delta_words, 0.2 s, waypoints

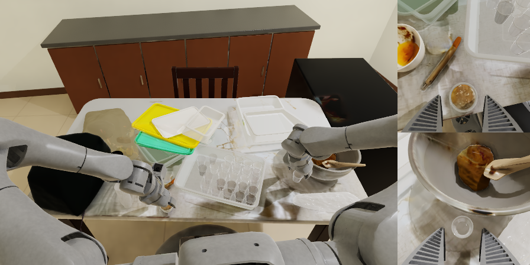R 395 841 650, 31 90 32, 71 0 -70, 60. L -158 862 526, 8 94 33, 97 0 -25, 74. Camera 914, -2 68 73, 100 3 0

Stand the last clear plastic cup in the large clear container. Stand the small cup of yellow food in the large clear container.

R right 7 down 24 away 9 tipaway 0 open 1 L right 3 down 19 away 6 ccw 1 open 1
